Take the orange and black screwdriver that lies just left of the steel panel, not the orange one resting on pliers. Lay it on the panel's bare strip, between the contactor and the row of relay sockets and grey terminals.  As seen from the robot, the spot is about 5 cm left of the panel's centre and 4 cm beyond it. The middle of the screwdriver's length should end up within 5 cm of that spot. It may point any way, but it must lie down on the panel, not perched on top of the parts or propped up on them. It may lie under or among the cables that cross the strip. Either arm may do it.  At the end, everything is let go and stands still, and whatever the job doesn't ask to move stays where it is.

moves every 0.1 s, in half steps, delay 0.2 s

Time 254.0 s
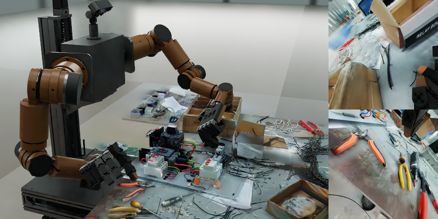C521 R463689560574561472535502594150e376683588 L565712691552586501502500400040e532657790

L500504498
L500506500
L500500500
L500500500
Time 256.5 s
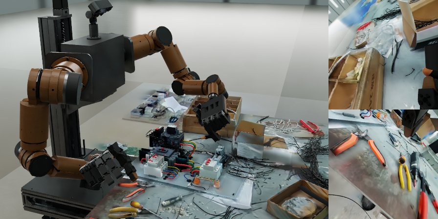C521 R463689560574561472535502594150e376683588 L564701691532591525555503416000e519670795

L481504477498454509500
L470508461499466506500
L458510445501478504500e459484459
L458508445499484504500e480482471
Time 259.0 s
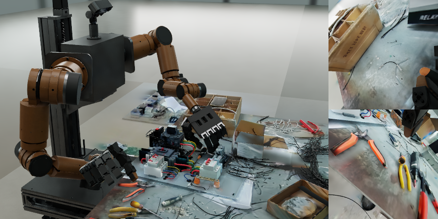C521 R463689560574561472535502594150e376683588 L550708673511594533584509447043e509667785

L525508542500522500500
L516516527500520500480
L506520511498518500480
L503518505498508500495
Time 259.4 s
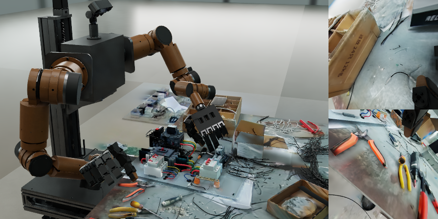C521 R463689560574561472535502594150e376683588 L553711680515594530575509434023e522668795

L503514504500502500494
L500506500
hold
hold
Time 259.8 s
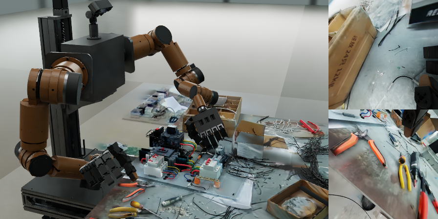C521 R463689560574561472535502594150e376683588 L553713681517594529572509431016e526667798

hold
L498502488
L493502475
L488498470
L486496470498500502500
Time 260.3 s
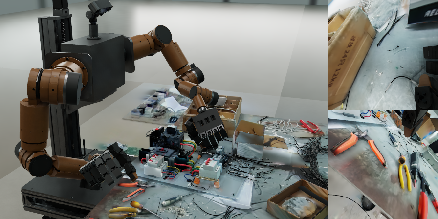C521 R463689560574561472535502594150e376683588 L552714677516594529572509431016e525665795

L484494471495500503500
L482492471495500503500
L482494473497500505500
L484494471495500503500
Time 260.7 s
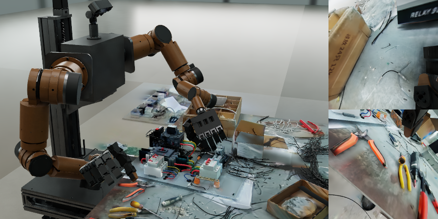C521 R463689560574561472535502594150e376683588 L549713672515595527572508431016e523664791

L485494475495500503500
L483496479
L488496482496500503500
L491496486
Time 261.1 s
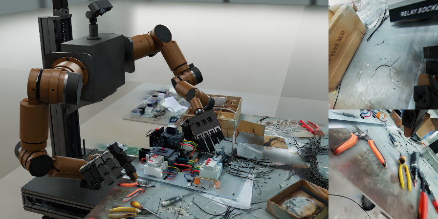C521 R463689560574561472535502594150e376683588 L546711665512596523572508431016e522662787

L494500493
hold
hold
hold
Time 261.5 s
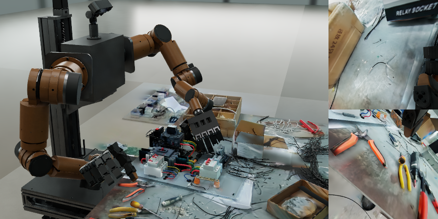C521 R463689560574561472535502594150e376683588 L545711664512597522572507431016e521662787

L510492520
L519484541
L528466556500498498509
L529448561500498498509
L528438558500500498517
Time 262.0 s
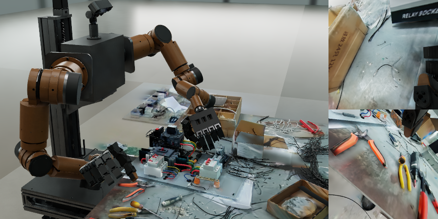C521 R463689560574561472535502594150e376683588 L548706672511597522572508431023e524664793

L523432552500500500515
L519434545500500498516
L518438537500500498511e515498513
L514450530500500500511e512496508
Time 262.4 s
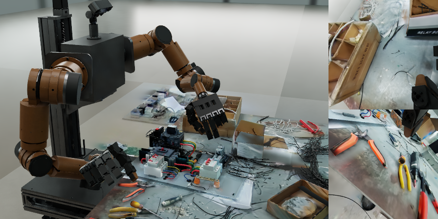C521 R463689560574561472535502594150e376683588 L552692683511597522572507431050e530665800

L509460525500500500507
L507478515
L505494503
hold
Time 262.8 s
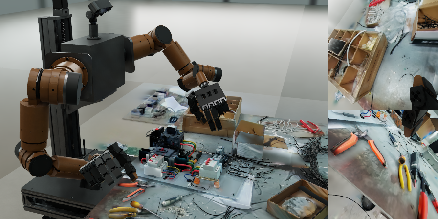C521 R463689560574561472535502594150e376683588 L554684689512597522572507431060e533665803

hold
L508512511503500495500
L517524523504502491500
L526538536508506488491
L534548544512506487491
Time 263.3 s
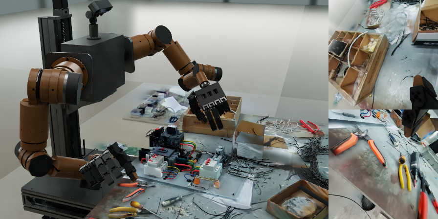C521 R463689560574561472535502594150e376683588 L556686691515596524571506430060e534665805

L536550546511504485494
L536552546511506483495
L532552545510506488496
L529552541508504490500
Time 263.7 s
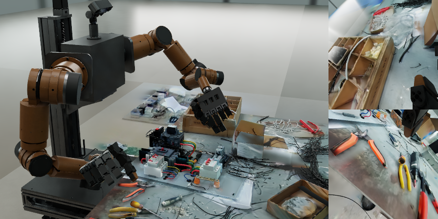C521 R463689560574561472535502594150e376683588 L565698702529590531568503427043e536666815

L522550528505502495500e491514524
L512546518e485518515
L504536511
L504528507
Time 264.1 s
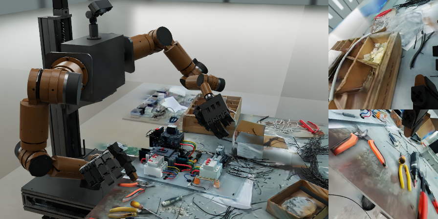C521 R463689560574561472535502594150e376683588 L569707707533588533567503426041e536668820

L503514504
hold
hold
hold
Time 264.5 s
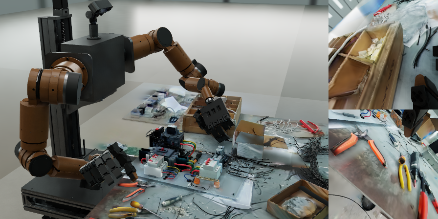C521 R463689560574561472535502594150e376683588 L570711708533588534567503426041e535669821

L500502500
L500504500
L500504500
L500506500
L500506500
L498506500
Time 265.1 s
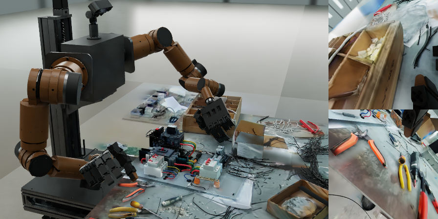C521 R463689560574561472535502594150e376683588 L570711708533588534567503426041e535669821

L498504500
L500500500
hold
hold
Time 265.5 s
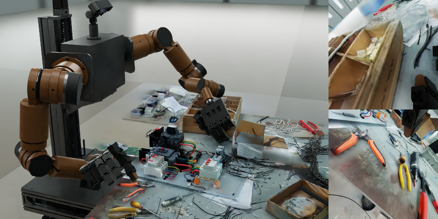C521 R463689560574561472535502594150e376683588 L570712708533588534567504426040e535669821

L502498500
L502496498
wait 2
L499500494
L496500489
L493502487
L494502489
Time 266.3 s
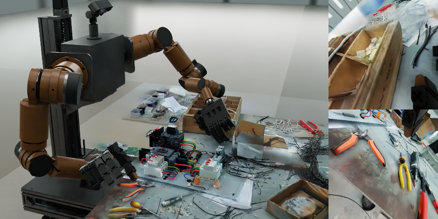C521 R463689560574561472535502594150e376683588 L569712707532588534567504426040e535669820

L494500489
L494500491
L494500491
L496500491
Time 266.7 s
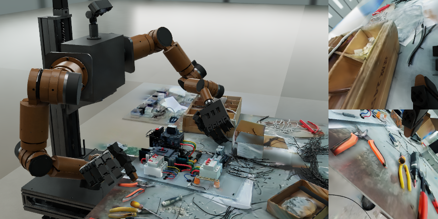C521 R463689560574561472535502594150e376683588 L568712704533588534567503426040e534669818

L496500493
L497500495
L497500496
L497500496
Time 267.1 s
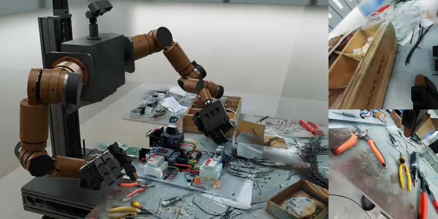C521 R463689560574561472535502594150e376683588 L567712703533588534567503426040e533670816

L497500495
L497500495
L497500495
L497500496
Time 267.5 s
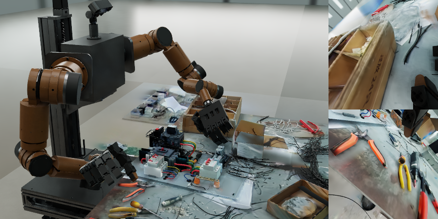C521 R463689560574561472535502594150e376683588 L567712702533588534567503426040e533670816

L497498496
L499498494
L499500494
L497502496
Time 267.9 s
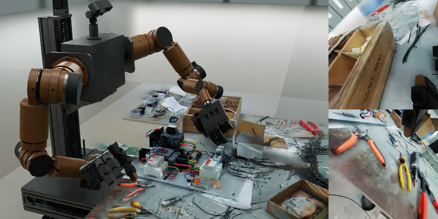C521 R463689560574561472535502594150e376683588 L566712701532588534567504426041e532670815

L497502496
L497502496
L497500496
hold
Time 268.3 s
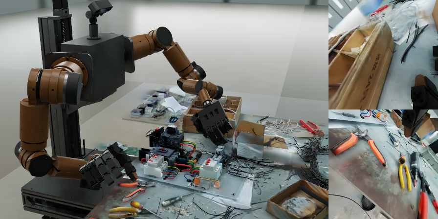C521 R463689560574561472535502594150e376683588 L566712700533588534567503426040e532670814

hold
hold
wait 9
L493486507
L489472517500502500500
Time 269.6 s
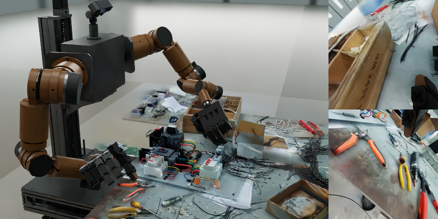C521 R463689560574561472535502594150e376683588 L565712700532588534567504426040e532670815

L470480522500512498500
L448490527500518498500
L443496530500518500500
L443496530500520500500
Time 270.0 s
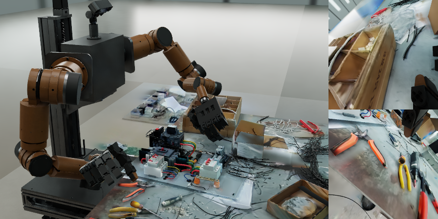C521 R463689560574561472535502594150e376683588 L557708705536588530560503420040e534670820

L454504526502514500500
L463512520502508500500
L474514511
L483518508
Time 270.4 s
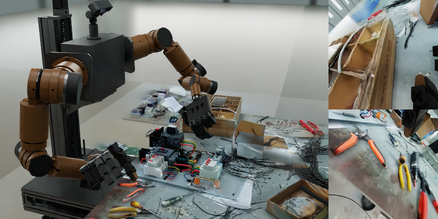C521 R463689560574561472535502594150e376683588 L547709710539588527552504415040e534670826

L493510506
hold
hold
hold
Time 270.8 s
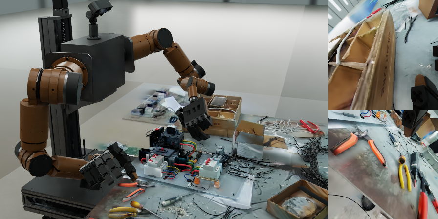C521 R463689560574561472535502594150e376683588 L545711711539588527552504414040e532672827

hold
L497504495
L496508489
L492504479
L486500472
L486500470
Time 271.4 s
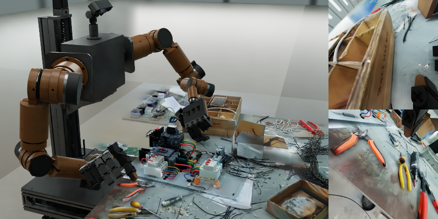C521 R463689560574561472535502594150e376683588 L544712708539588527552504414040e531672824

L486500470
L488498470
L490498469
L492500469
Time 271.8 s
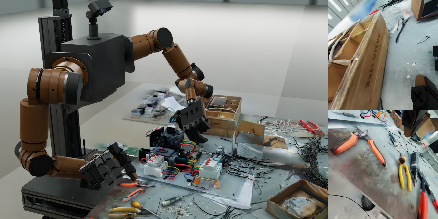C521 R463689560574561472535502594150e376683588 L541712701539588527552504414041e529673818

L492500469
L493498475
L496498480
L498500488
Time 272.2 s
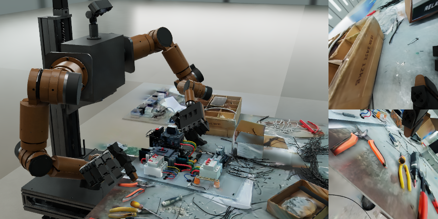C521 R463689560574561472535502594150e376683588 L540712695539588527552504414041e527673813

hold
hold
hold
hold
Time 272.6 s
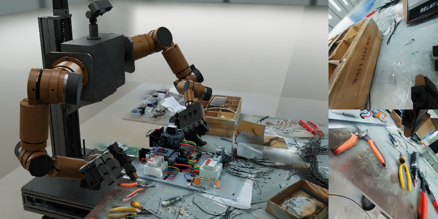C521 R463689560574561472535502594150e376683588 L539712694539588527552504414041e527672811

L504480507
L507460513498498502500
L517438492492486510510
L523422473488476519510
L524422469488476519508
L522428469487476517506
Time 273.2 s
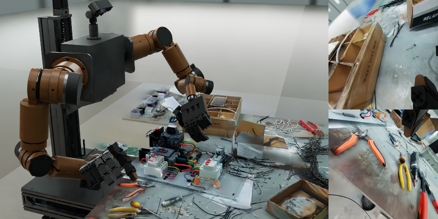C521 R463689560574561472535502594150e376683588 L543697692526593526561505421053e527671807

L517440474491480514505
L514452481492484512500
L508474488495492507500
L502494498
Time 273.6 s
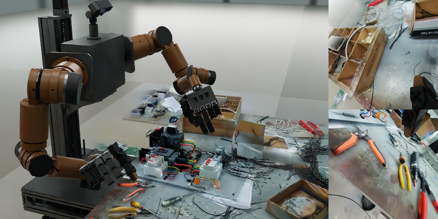C521 R463689560574561472535502594150e376683588 L546686687513597522571507430061e526669802

hold
Le491504498
Le491504498
hold
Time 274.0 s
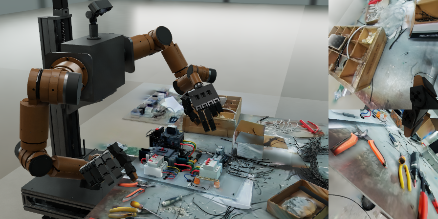C521 R463689560574561472535502594150e376683588 L547685687512597522571507430061e525669800

hold
hold
hold
L496514501501512496500
L494526499502524491500
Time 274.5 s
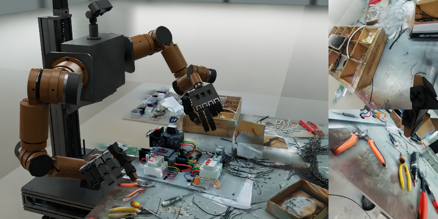C521 R463689560574561472535502594150e376683588 L546686687513597522570506429061e526669801

L490536502504534491490
L488544502504542489490
L488548502504544489494
L486548503506544489495
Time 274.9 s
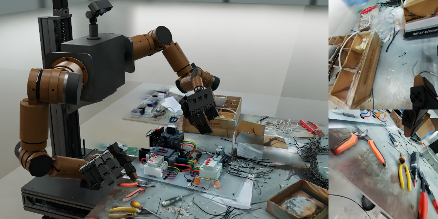C521 R463689560574561472535502594150e376683588 L544694687528594518547503412047e531666803

L485548499504538491496
L485548497503532493500
L489548494502516498500
L492548489
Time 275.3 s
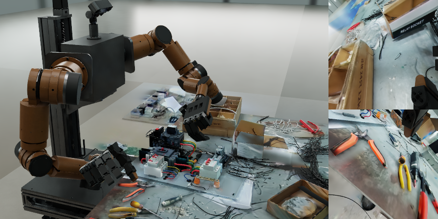C521 R463689560574561472535502594150e376683588 L542704687540591511522503402039e531665803

L493538493
L495524497
L503512505
L511504512
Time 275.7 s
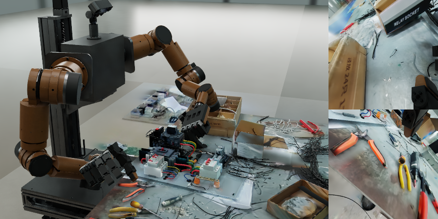C521 R463689560574561472535502594150e376683588 L541712686540591511521503402040e529667801

L515502513
L515502515
L516502517
L516500517
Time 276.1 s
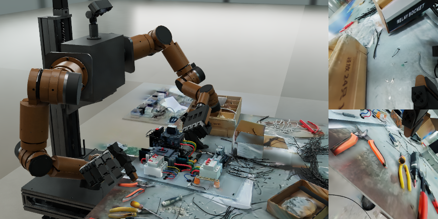C521 R463689560574561472535502594150e376683588 L544712689539591511521503402040e529667803

L513500514
L510500510
L505500505
hold
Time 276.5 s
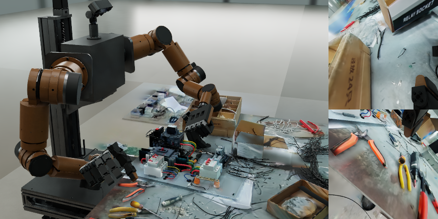C521 R463689560574561472535502594150e376683588 L547712692539591511521503402040e530667805

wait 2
L497482496
L493464495
L488446490500494502509
L481432486499486506509
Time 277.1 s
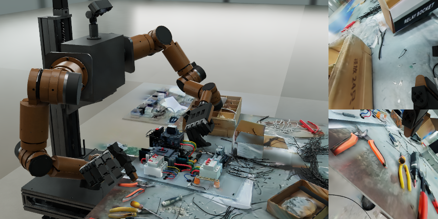C521 R463689560574561472535502594150e376683588 L546708691539591511521503402040e532666805

L480432484497486505509
L483438485498486502507
L485450487498488502506
L489460488498492502500
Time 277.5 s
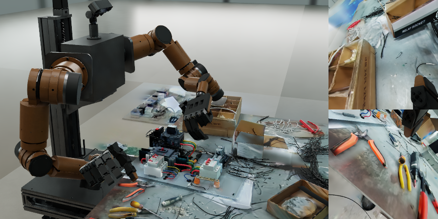C521 R463689560574561472535502594150e376683588 L541693688532594515533504406058e534663804

L495480495
L500494498
hold
hold
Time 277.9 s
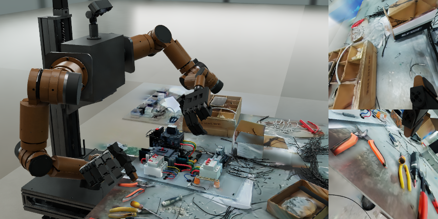C521 R463689560574561472535502594150e376683588 L540689687531594516536504407061e535662803

hold
hold
hold
hold
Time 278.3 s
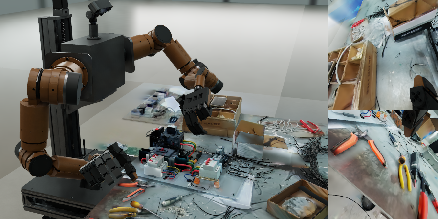C521 R463689560574561472535502594150e376683588 L540689687531594516536504407061e535662803

hold
hold
hold
hold
